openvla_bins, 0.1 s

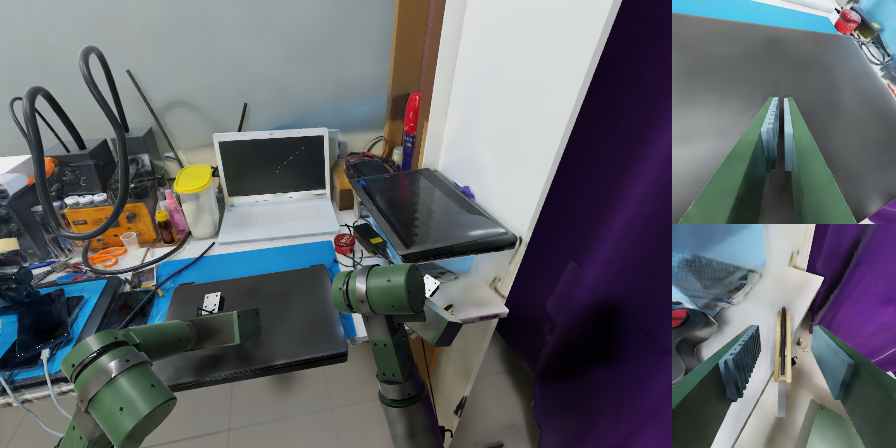R 184 161 602, 60 28 75, 64 41 -65, 46. L -174 179 580, 20 18 96, 97 -20 -17, 5. Base. Head -12 33. Camera 510, -1 -84 -54

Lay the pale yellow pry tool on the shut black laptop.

129 128 130 128 129 128 136 128 129 129 128 128 128 15 128 128 128 128 128
